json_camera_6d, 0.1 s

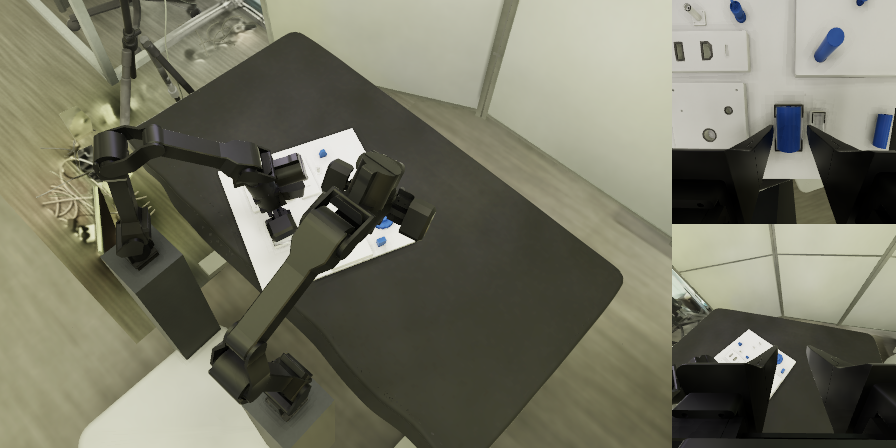R 94 -64 954, 40 -35 85, 86 46 -21, 34. L -133 -17 1314, 19 44 88, 39 79 -48, 38. Camera 1178, 0 -51 -86
{"right": {"position": [0.094, -0.064, 0.954], "rotation": [0.312, -0.817, -0.484, 0.864, 0.456, -0.213], "gripper": 0.034}, "left": {"position": [-0.133, -0.017, 1.314], "rotation": [0.902, -0.432, 0.016, 0.386, 0.788, -0.480], "gripper": 0.038}}

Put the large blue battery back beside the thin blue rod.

{"right": {"position": [0.094, -0.064, 0.954], "rotation": [0.312, -0.817, -0.485, 0.864, 0.456, -0.214], "gripper": 0.034}, "left": {"position": [-0.134, -0.009, 1.326], "rotation": [0.895, -0.446, 0.028, 0.404, 0.781, -0.475], "gripper": 0.038}}
